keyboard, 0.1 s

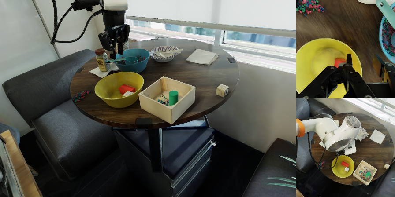R -146 243 607, -19 98 8, 52 3 85, 41. Camera 386, -7 61 79, 99 12 0

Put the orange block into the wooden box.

> d6 f11 s13 k1 e1 l2
